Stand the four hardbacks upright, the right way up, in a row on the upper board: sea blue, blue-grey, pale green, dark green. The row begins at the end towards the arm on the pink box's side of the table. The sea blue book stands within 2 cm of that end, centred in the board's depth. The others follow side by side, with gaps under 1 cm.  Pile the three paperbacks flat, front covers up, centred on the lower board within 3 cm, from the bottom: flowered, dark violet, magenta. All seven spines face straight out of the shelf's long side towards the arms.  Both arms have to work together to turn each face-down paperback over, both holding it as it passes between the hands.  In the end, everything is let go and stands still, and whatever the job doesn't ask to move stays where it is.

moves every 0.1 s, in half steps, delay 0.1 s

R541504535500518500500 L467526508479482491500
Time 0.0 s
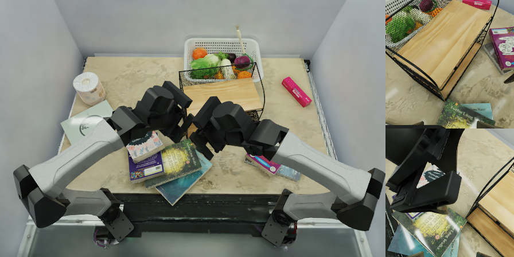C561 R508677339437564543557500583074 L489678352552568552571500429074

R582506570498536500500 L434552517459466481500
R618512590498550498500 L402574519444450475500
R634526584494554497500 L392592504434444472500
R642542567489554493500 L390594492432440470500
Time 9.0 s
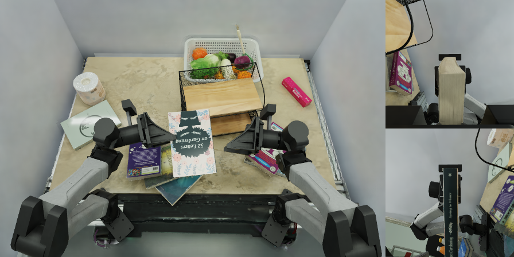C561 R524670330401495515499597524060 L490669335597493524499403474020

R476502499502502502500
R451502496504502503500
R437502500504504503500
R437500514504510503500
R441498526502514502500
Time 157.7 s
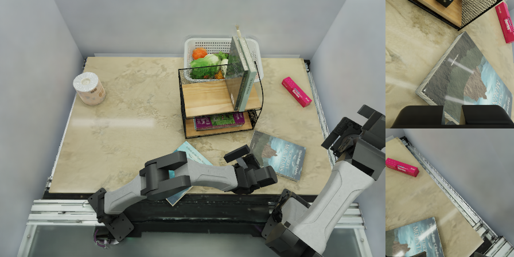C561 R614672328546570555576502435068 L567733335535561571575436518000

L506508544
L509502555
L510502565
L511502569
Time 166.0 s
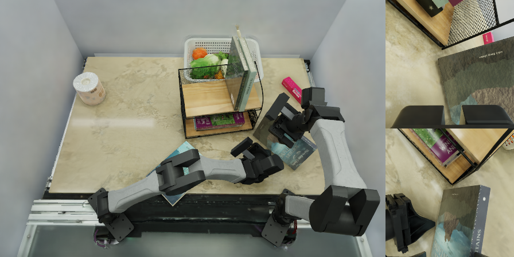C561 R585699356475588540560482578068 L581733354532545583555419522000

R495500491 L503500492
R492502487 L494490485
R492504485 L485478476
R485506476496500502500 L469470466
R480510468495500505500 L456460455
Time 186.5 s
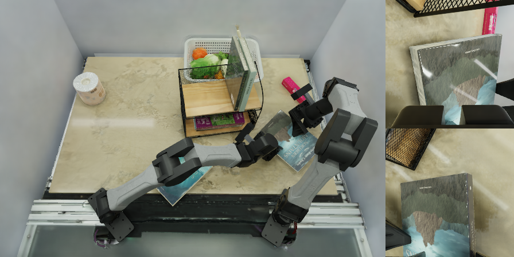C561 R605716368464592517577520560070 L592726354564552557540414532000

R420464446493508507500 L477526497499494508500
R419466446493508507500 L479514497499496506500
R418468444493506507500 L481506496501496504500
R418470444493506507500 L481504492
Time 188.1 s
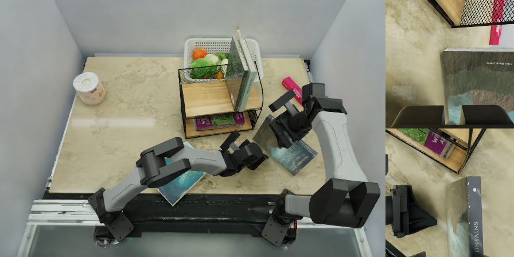C561 R582697348477593529579500562069 L575727344563554556543416532000

R476516473489506505500 L476486487
R483516480488506504500 L485484490
R486516482488504504500 L489480491
R488516483488504504500 L489480491
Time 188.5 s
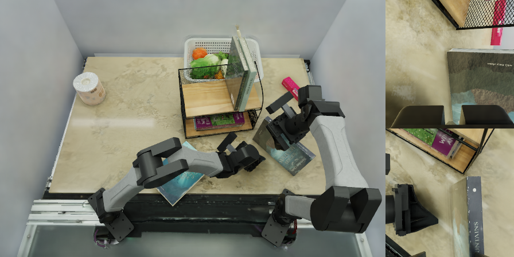C561 R580697347476593529579501561069 L573728343562555556544416533000

R488516483488502504500 L489478491
R488516483488502504500 L493480495
R488516483488502504500 L496488497
R490516483488502504500 L496498501
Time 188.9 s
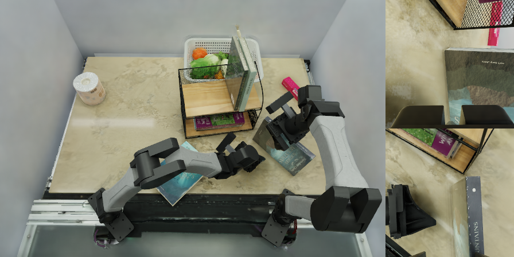C561 R580697347476593529580501560069 L572725342563553557542415533000

R490516483488502504500 L496506501
R490516483488502504500 L498506498
R490516483488502504500
R490516483488500504500 L500504500
R490516483488502504500
R490516485488502504500
R483516478488502504500 L450490506504498512500
R476516473488502504500 L399476511505496526500
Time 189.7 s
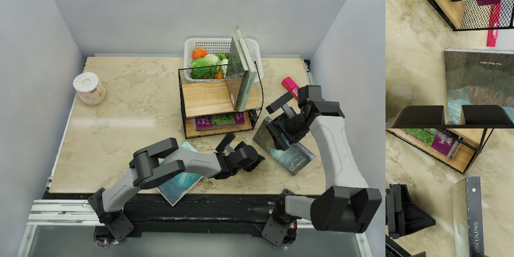C561 R580697347476593529580501560069 L570725342562554557543416534000

R472518469488500504500 L364458521510496533500
R474518469488502504500 L361436534516498530500
R481516476490502503500 L357440546518498530500
R486516482490502501500 L350456543517500536500
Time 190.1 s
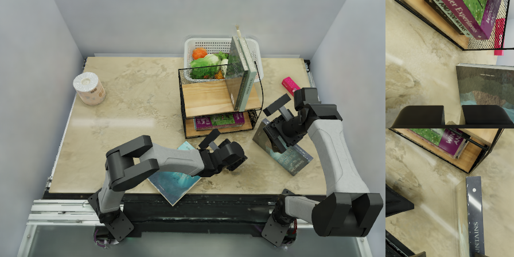C561 R577697344476593529580502561069 L547716343551562560556423532000

R492510487492502501500 L354468539515504538500
R497506492494500501500 L357470536515506536500
R500500498498500498500 L366468537514510534500
R502494502 L369470533512512535500
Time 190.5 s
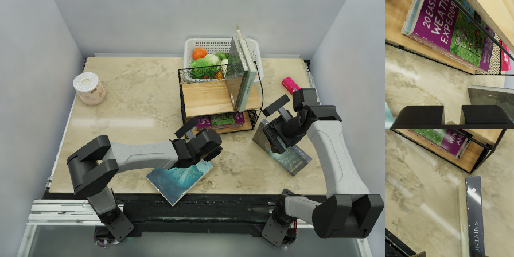C561 R577697344476593529580502560069 L526710347541566563567431528000

R504482503500500498500 L375474530511514535500
R505468505502502498500 L379476528511516535500
R503458510502512502500 L377476528509518535500
R504450518507524505500 L373476528509520537500
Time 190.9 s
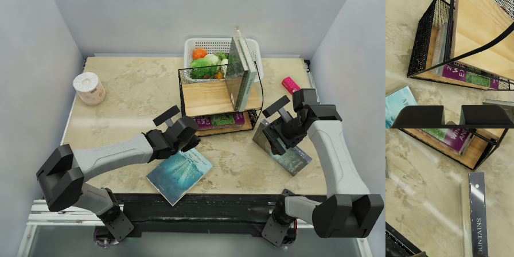C561 R577696342476594526580504560069 L504703353532567567578441522000

R506454519505542509500 L365474529509522539500
R508460515502556514500 L363472530509524541500
R506466513498566518500 L358472528509524541500
R504468514497570521500 L359468530510524543500
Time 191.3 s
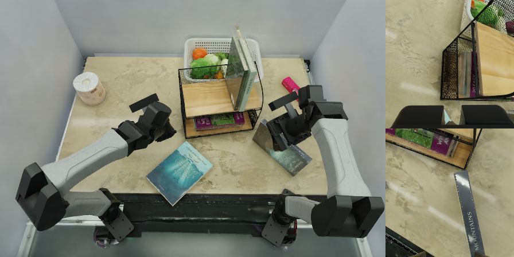C561 R578692342478593530591509540069 L477696359521569569589457516000

R502470514497572523500 L358462528510526543500
R502470514495574525500 L363456530510526543500
R502472514493574525500 L365444531511524541500
R502472514493574525500 L365438529513524541500
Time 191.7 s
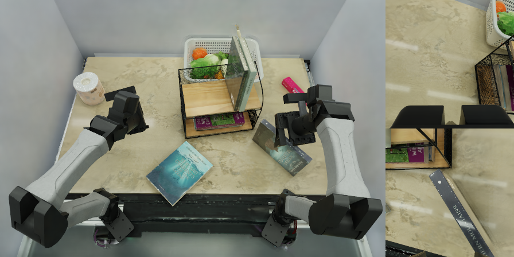C561 R579691342480592532598518509069 L454693362510571570596474513000

R502474516493572525500 L370444523511522541500
R504476516491572523500 L376448520509522541500
R504478516491570523500 L413460515506520531500
R504480516489570524500 L445468511505518522500
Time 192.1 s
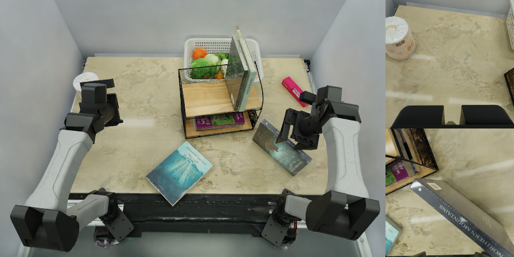C561 R580691341482593533592528472069 L432686365499569572599492509000

R506482515489570526500 L477476509502516512500
R506484515487570526500 L489478507503512508500
R506486515487570526500 L495478511502508504500
R506490513485570526500 L495480511502506502500
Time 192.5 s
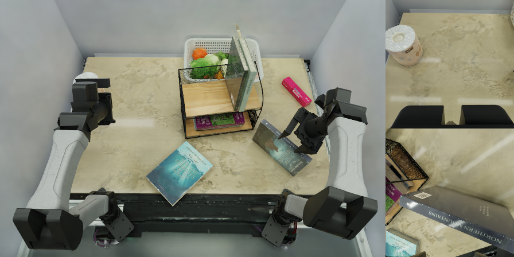C561 R581690341483593532573534441069 L427685365499569572600498503000

R505492511483572526500 L495480511
R507494509481574529500 L495480511
R507498509480576531500 L497488508
R507500509480576531500 L499498504
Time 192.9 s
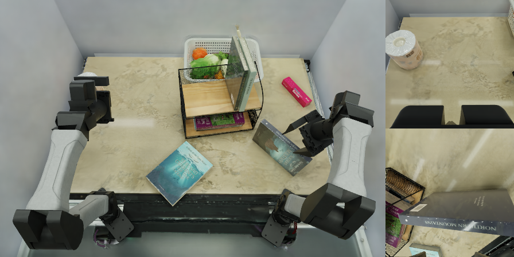C561 R583689342483594531538535414069 L427682367500567574600499501000

R509500511480578533500 L500504502
R511498511478580533500
R513498510478582533500
R514496512478584533500
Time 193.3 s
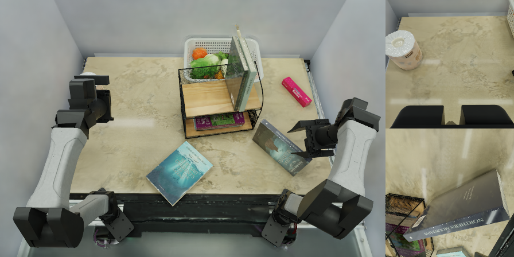C561 R584690342481594528502529404069 L427683367500568573600499501000

R518496512480584535500
R520494514480586535500
R522494511482582533500
R519490510484580530500
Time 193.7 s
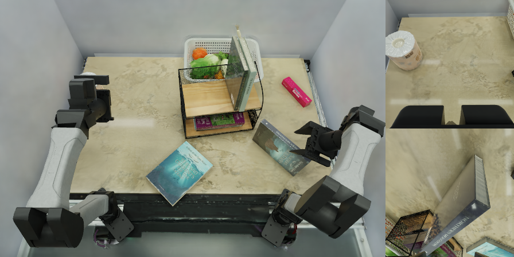C561 R587690343477594526459515410069 L427683367500568573600499501000

R515496510487568526500
R512502513489560522500
R504522518492542515500
R499538524497528508500
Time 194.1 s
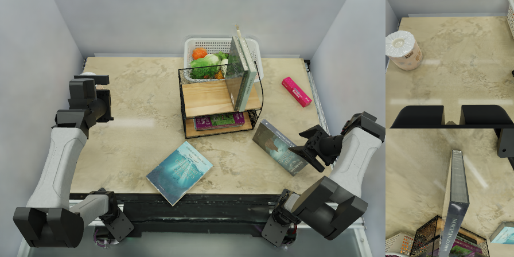C561 R588692344473593526431501427069 L427683367500568573600499501000

R489550526499516506500
R479554527501510504500
R482532518500506502500
R489510509500506502500
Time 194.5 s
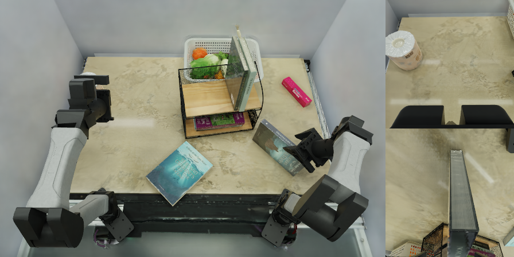C561 R587701347473593527425498433069 L427683367500568573600499501000

R499496508
R501494508
R499494506
R499494506
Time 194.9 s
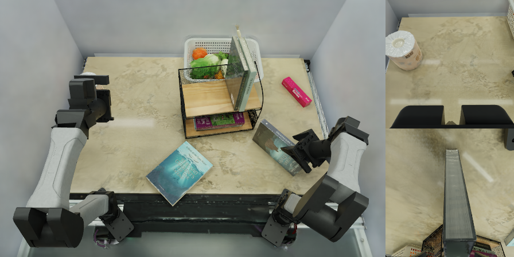C561 R586702348473592527424497435069 L427683367500568573600499501000

R499494504
R500496502
hold
hold
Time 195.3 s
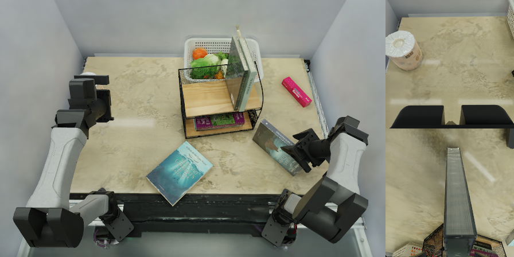C561 R586702348474592528424498435069 L427683367500568573600499501000

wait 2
R494500503500500500460
R490502501500498500460
R490502499500500500460
R494504497500502500469
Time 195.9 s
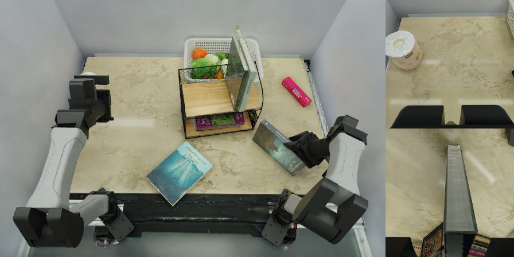C561 R585701349474592528424499435025 L427683367500568573600499501000

R498504498498502500481
R498502500498500500483
R500486500498500500483
R500472500498500500483
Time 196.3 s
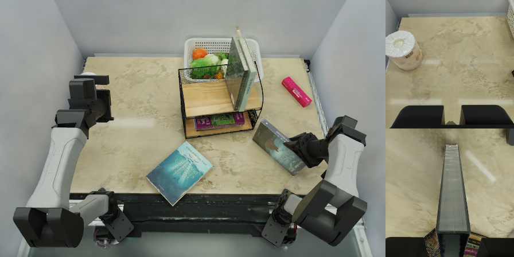C561 R585701348474592529424499435018 L427683367500568573600499501000

R498446500500498498490
R501422504503494494490
R500420512516482480490
R496426519524470471490
